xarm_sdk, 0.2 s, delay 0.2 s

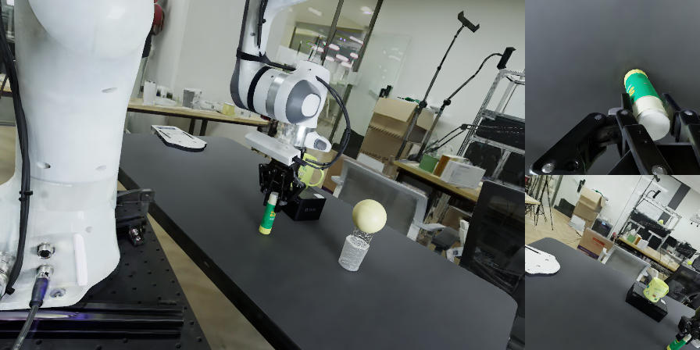R 453 114 79, 0 0 -100, -24 97 0, 30. Camera -37 -428 398, 59 74 -32, 81 -53 26
arm.set_servo_cartesian([452.9, 113.9, 79.1, -179.8, -0.1, -165.9])
arm.set_gripper_position(295)

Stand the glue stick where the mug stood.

arm.set_servo_cartesian([457.7, 145.0, 115.0, -180.0, -0.3, -163.1])
arm.set_gripper_position(0)
